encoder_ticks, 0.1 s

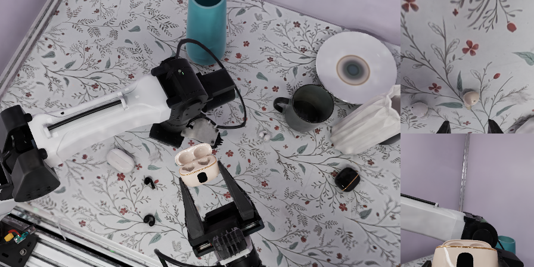R joints 63 102 44 82 15 -11, 248 5 297, 63 67 39, 70 -70 9, 54. L joints -40 143 131 -86 -7 47, 355 126 52, -2 19 -98, -100 -4 1, 32. Camera 185 -14 757, 25 10 -96, 37 -93 0
2768,3213,2549,2981,2219,1921,54,1590,3676,3539,1066,1969,2581,32

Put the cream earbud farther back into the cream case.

2768,3213,2549,2978,2215,1923,49,1589,3676,3511,1093,1967,2539,32
